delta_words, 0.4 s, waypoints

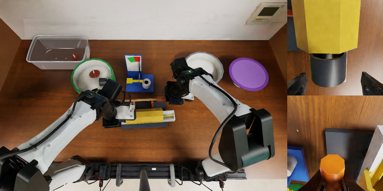R 109 684 273, -28 96 5, 6 7 -100, 20. L -119 677 178, 15 99 5, 7 4 -100, 62. Camera 785, 0 92 39, 100 0 0

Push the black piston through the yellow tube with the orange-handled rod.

R left 4 down 22 near 3 tipnear 3 tipright 1 close 12 L right 4 down 12 away 10 tipnear 2 tipleft 3 close 1
